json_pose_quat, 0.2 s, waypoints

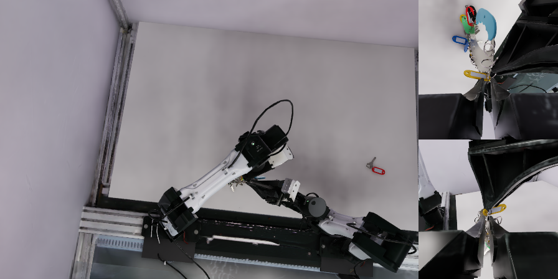R 169 58 196, 30 93 23, 95 -31 -2, 1. L 189 79 216, -8 -18 -98, -87 -48 16, 8. Camera 11 173 1369, 23 3 -97, 11 -99 0
{"right": {"position": [0.169, 0.058, 0.196], "rotation": [0.466, -0.506, -0.361, -0.630], "gripper": 0.001}, "left": {"position": [0.189, 0.079, 0.216], "rotation": [0.097, 0.859, -0.503, 0.012], "gripper": 0.008}}

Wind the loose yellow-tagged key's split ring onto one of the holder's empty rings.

{"right": {"position": [0.170, 0.058, 0.196], "rotation": [0.465, -0.506, -0.361, -0.630], "gripper": 0.000}, "left": {"position": [0.189, 0.080, 0.214], "rotation": [0.097, 0.861, -0.499, 0.015]}}
